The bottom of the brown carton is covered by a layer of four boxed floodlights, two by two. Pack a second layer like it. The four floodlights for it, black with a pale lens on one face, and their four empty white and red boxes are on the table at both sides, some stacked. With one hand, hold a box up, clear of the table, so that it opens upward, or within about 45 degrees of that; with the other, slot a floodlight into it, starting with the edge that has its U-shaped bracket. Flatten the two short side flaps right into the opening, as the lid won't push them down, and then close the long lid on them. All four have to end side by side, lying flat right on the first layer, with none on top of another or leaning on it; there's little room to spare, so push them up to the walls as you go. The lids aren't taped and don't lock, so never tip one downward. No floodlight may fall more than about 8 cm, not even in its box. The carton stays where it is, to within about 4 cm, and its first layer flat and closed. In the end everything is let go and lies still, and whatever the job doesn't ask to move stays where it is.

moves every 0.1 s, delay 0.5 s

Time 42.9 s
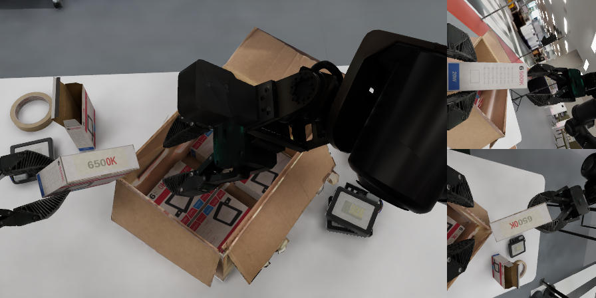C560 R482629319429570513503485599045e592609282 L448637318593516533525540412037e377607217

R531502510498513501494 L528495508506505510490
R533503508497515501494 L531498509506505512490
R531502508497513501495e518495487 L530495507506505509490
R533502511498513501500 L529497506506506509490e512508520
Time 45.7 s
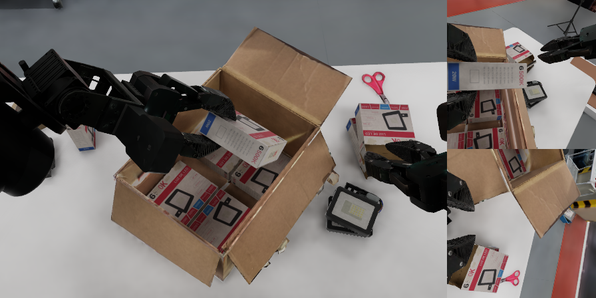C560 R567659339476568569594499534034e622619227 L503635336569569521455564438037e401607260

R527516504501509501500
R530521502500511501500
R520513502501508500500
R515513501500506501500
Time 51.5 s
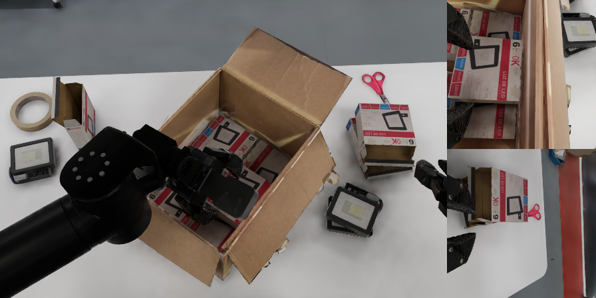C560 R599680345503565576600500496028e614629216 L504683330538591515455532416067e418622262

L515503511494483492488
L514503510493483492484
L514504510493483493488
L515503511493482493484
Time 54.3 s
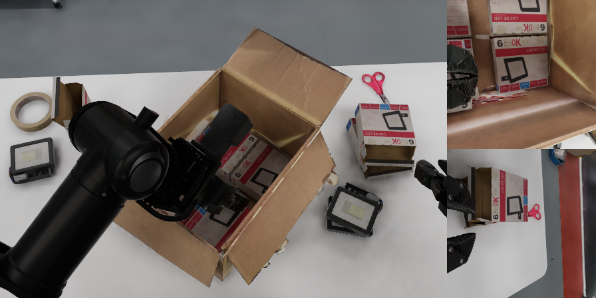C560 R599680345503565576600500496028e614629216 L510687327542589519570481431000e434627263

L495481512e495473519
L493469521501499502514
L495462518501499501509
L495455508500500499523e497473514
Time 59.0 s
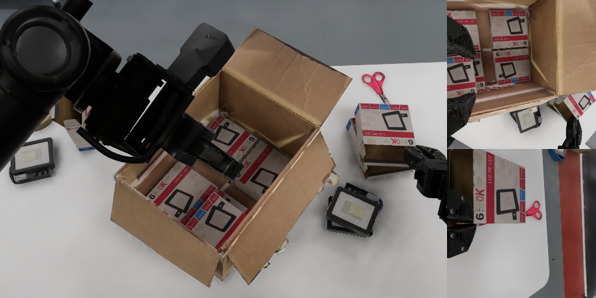C560 R598692359504565576600500495003e610633229 L502649330542589519568483429049e421599274

R494476489499496502498 L505496488514514497500
R492476484499495503498 L505497488513515498500e471491485
R491477481499495503498 L504497489514514497500e472491484
R489478479499495504498 L502497491515514498508
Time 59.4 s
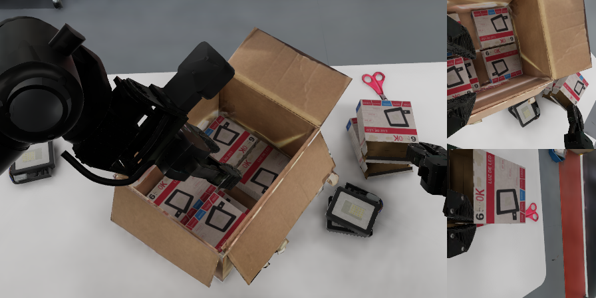C560 R597685358503565576600501496003e612632228 L503647328550582527554495416049e412600270

R489477479499494504498 L504498488514514498508
R490477479499494503498 L505497488513514497506
R490477480499494503498 L504498489513514497500
R489478479499494504498 L503499490513513497500
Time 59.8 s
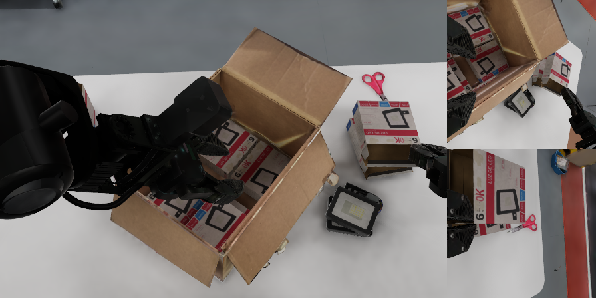C560 R593677350494568573600505503003e615628225 L506645325560573532536511407049e402599263

R489478479499495504498 L504499489513513497500
R488479479499495504498 L503499489513513497500
R487480480499494504498 L503499489512513497500
R485482480498494504498 L503499490512513497500
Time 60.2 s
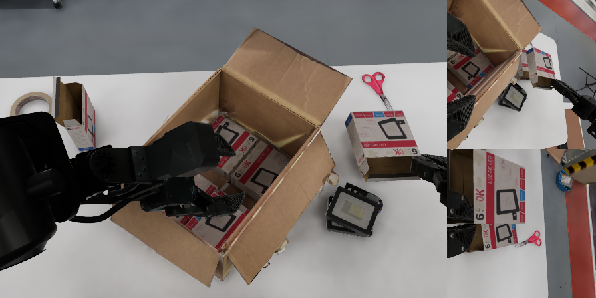C560 R587670340483569570599512512003e618625219 L508643321569564533517531406056e393599256

R484483480498495503498 L503499493513513497500
R482485481499495503498 L502500493513513497505
R481486481499494504498 L502500493513512497505
R479488480499494504498 L502499494513512497500
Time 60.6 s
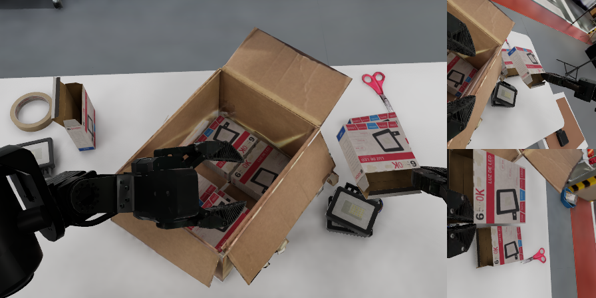C560 R581662330473570566596519520003e619623215 L510641316579554530500549413056e388600250

R479488481499495504498e505489490 L502498493513513497500
R478489480498495504498e507486490 L502499494513513497500
R479490479498494503498 L503499494513512497500e506510503
R479490480499494504498 L503498495513512496500e508510505
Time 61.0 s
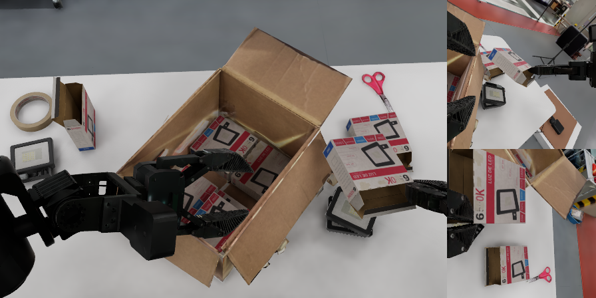C560 R573657321463571560593525527003e620621212 L512639312586545524486566426060e386601247

R478489480499494504498 L503496495513513496500
R479490481498495504498e505489494 L504497497513512497500
R480490483498495503498e506487494 L506496497513511497500
R487494488499496502498 L514499499509507498500
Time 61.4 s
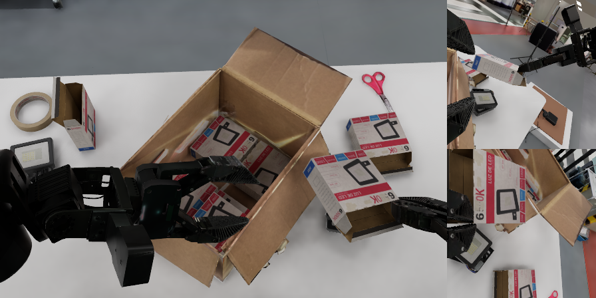C560 R564653312454570555589532534003e622618209 L514638308592537514476580445061e388604247

R493495494 L520502502505503498500
R498497498 L524504501502502499500
R499498500 L522507501
R500498501e504493499 L519507500
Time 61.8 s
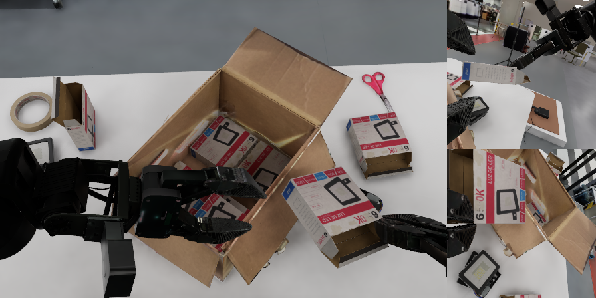C560 R555649303446569548584538539003e622616206 L516638304595532502471590466061e392606251

R500498501e504492499 L510505500
L508503501
R500498501 L509503502
R500498502 L510503501
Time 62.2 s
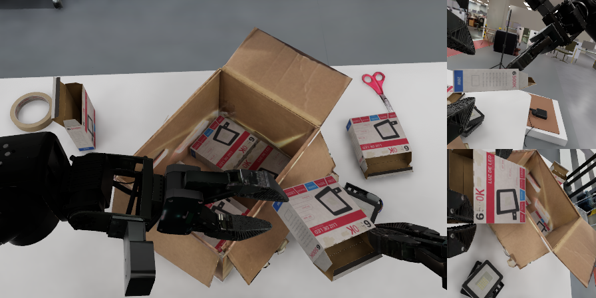C560 R553649301445569547583539541003e623615205 L525639304595530500471591471061e397609255

L508503501
L507503502e505507500
L507503501e505507500
L507502502
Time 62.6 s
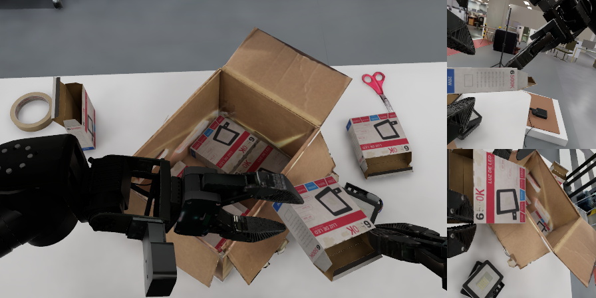C560 R553649301445569547583539540003e623614205 L529641304595531500471591471061e400610257

L506501502
L503500502501499500460
L501500502501499500460
L501499501501500499467
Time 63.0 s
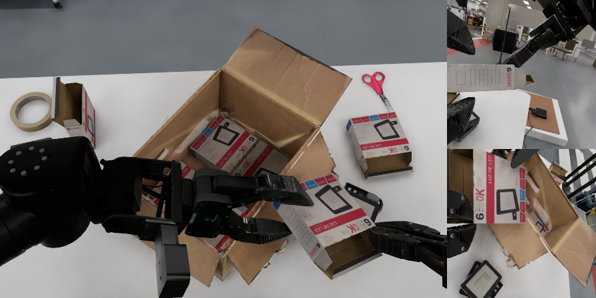C560 R553648302445568548583539541003e623613205 L532642304595531500471591471061e402612258

R499501498 L501498501500500499483
L501497501500500499483
L501497501500500500483
L501498501
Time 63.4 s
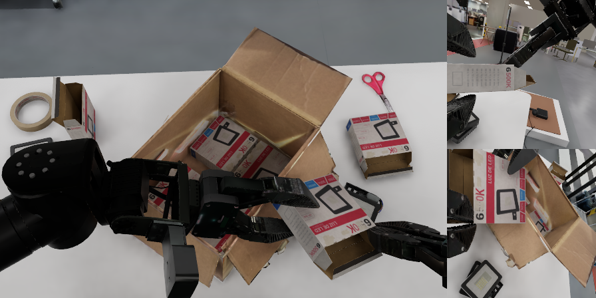C560 R553648302445568548583539540003e624613205 L533643305595531501470591471037e403613258

L501498501
L501498501
L501498501
L501498501
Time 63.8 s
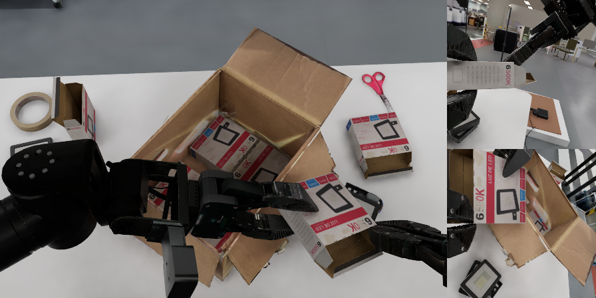C560 R553648302445568548583539540003e624613205 L533643304595531500470591471037e403613258

L500498500
L500498500
L500498500
R499500499500499500528 L500498500
R499500499500499500528 L500498501
R500499500500500500522
R502499501500500500509
R506494498
R511489494
R516482488
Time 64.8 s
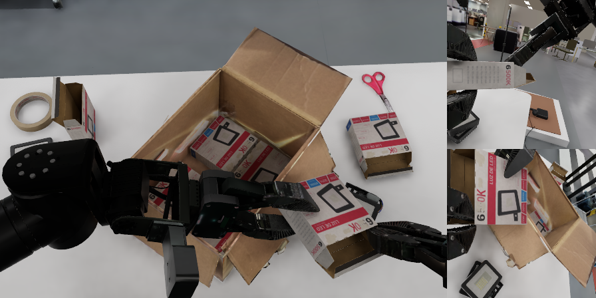C560 R553648301444568547582539541020e624613205 L533642305595530500471591471037e403613258

R520477485e501486483
R516483492e502485486
R515489492500503498500
R516489489500504498500 L498500500499500499490
